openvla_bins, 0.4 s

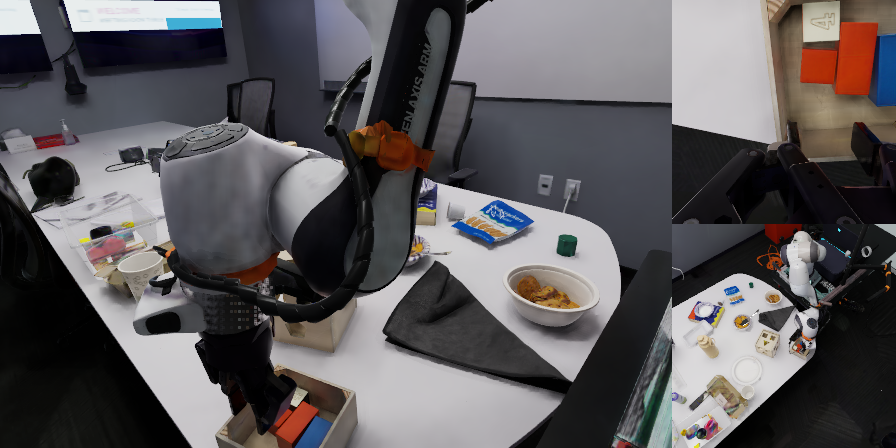R -104 233 467, 1 88 47, 82 26 -51, 43. Camera 483, -8 -90 -42

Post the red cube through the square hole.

130 151 139 128 128 128 125
